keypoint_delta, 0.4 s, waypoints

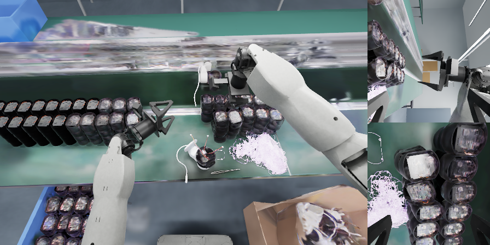R 193 563 488, 0 99 14, -3 -14 99, 89. L -53 540 399, 74 0 67, 1 -100 -1, 89. Base. Head 0 58. Camera 834, -1 84 54, 100 1 0

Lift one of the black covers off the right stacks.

R422596610497489468506516471 L500500500500500500500500500 B500500499
